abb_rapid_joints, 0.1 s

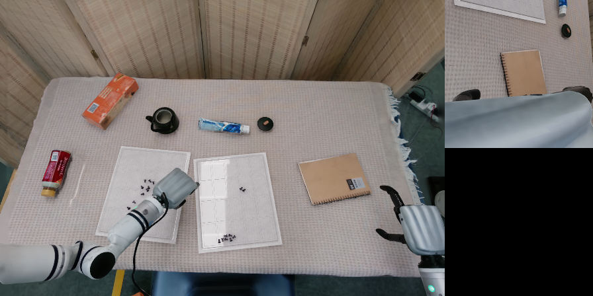R joints 2 -67 5 -88 -88 86 -5, 332 -424 196, 49 42 -77, 85 -5 52, 103, tips -17 69 145, -20 159 147, -29 79 93, -42 84 75, -56 85 63. L joints -61 -77 -2 -102 47 46 45, 404 97 101, -13 -22 -97, 77 -63 5, 17, tips 6 98 114, 25 118 142, 24 81 82, 39 86 72, 57 83 68. Camera 208 -20 875, 42 1 -91, -2 -100 -2
T_ROB_R: MoveAbsJ [2.1,-67.3,4.7,-88.4,-88.2,85.8,-5.1], vmax, fine, tool0;
T_ROB_R: g_MoveTo 103.0;
T_ROB_R: Set_thumb [-17.4,68.8,144.5];
T_ROB_R: Set_index [-19.6,159.3,146.6];
T_ROB_R: Set_middle [-29.0,79.2,93.0];
T_ROB_R: Set_ring [-41.9,84.1,75.3];
T_ROB_R: Set_little [-56.4,85.3,63.2];
T_ROB_L: MoveAbsJ [-60.6,-76.8,-2.5,-102.3,46.8,46.5,44.5], vmax, fine, tool0;
T_ROB_L: g_MoveTo 17.2;
T_ROB_L: Set_thumb [5.7,98.3,114.1];
T_ROB_L: Set_index [24.9,117.7,142.3];
T_ROB_L: Set_middle [23.5,80.6,82.1];
T_ROB_L: Set_ring [39.1,85.9,72.3];
T_ROB_L: Set_little [57.2,83.0,67.8];

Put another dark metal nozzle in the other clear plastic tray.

T_ROB_R: Set_middle [-28.9,79.2,93.0];
T_ROB_L: MoveAbsJ [-56.7,-75.2,-1.7,-102.0,51.9,46.0,41.6], vmax, fine, tool0;
T_ROB_L: g_MoveTo 24.8;
T_ROB_L: Set_thumb [5.6,98.5,113.6];
T_ROB_L: Set_index [24.9,116.9,142.0];
